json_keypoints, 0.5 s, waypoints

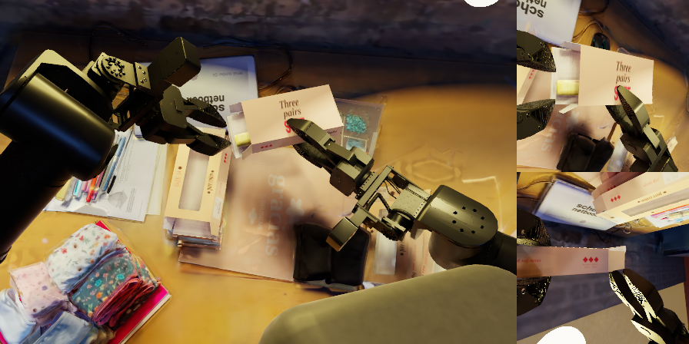R 464 27 197, 62 78 -8, 9 3 100, 34. L 436 152 221, 11 -63 -77, -95 -29 9, 36. Camera 152 75 869, 31 2 -95, 5 -100 0
{"right": {"points": [389.6, -67.0, 206.9, 461.3, 26.0, 170.5, 466.4, 27.5, 223.9]}, "left": {"points": [422.5, 227.4, 313.2, 409.8, 144.2, 223.3, 462.7, 160.1, 218.2]}}

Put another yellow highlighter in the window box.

{"right": {"points": [389.6, -67.1, 206.7, 461.5, 25.9, 171.6, 466.3, 27.4, 222.6]}, "left": {"points": [353.9, 389.9, 255.3, 385.2, 309.2, 166.7, 430.1, 350.9, 165.8]}}
